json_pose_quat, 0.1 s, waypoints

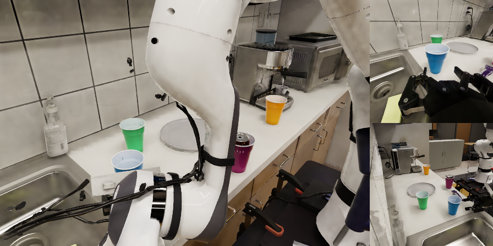R 456 269 203, 81 -51 -29, -53 -85 1, 86. Camera 5 545 654, 61 -65 -46, -73 -69 0
{"arm": {"position": [0.456, 0.269, 0.203], "rotation": [0.167, 0.774, -0.221, 0.570], "gripper": 0.086}}

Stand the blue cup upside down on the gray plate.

{"arm": {"position": [0.457, 0.271, 0.201], "rotation": [0.152, 0.770, -0.208, 0.584]}}
